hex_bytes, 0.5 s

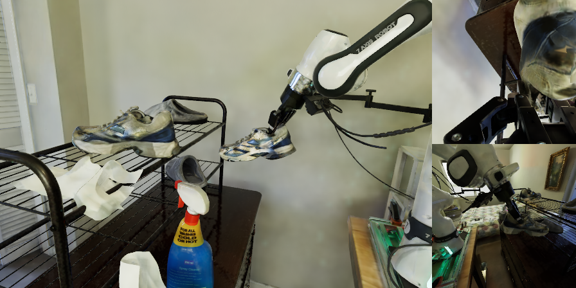R 200 194 871, -34 87 35, -67 3 -74, 21. Camera 529, 1 27 96, 100 -4 0

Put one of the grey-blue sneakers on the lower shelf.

456821C868016048DFFF0
